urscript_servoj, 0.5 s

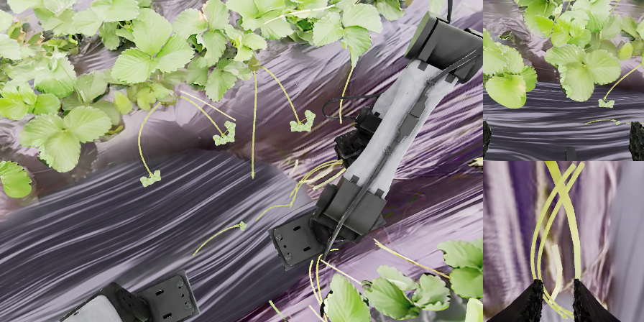R joints -55 155 54 9 -3 34, 149 -400 239, 0 6 -100, -100 -1 0, 23. L joints 12 78 98 -84 6 10, 278 234 806, 46 0 -89, 1 -100 1, 94. Camera -8 -16 1127, 30 -12 -95, -41 -91 -1
servoj([-0.9655, 2.7096, 0.9419, 0.1503, -0.0451, 0.5868]) # right
rq_move(192) # right
servoj([0.2105, 1.3549, 1.7155, -1.4605, 0.1001, 0.1675]) # left
rq_move(0) # left

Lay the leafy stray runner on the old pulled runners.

servoj([-0.9472, 2.3625, 0.7675, 0.0061, -0.0166, 0.4934]) # right
rq_move(191) # right
